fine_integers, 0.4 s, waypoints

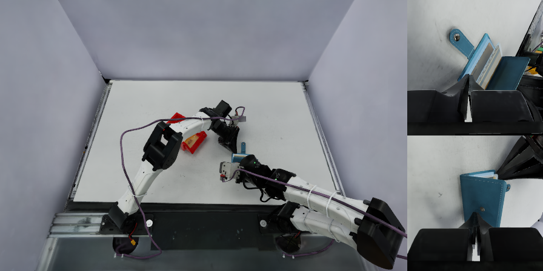R 212 -169 56, 57 28 -77, 82 -12 56, 0. L 308 -136 23, -28 -72 -64, -53 -44 72, 0. Camera -110 8 857, 51 0 -86, 0 -100 0
21188,-16934,5645,19883,19315,9484,0,30789,-13648,2286,21233,-7894,-138,0

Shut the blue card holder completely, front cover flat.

21315,-16996,5745,19921,19219,9535,0,31792,-12451,4086,21783,-7995,-353,0
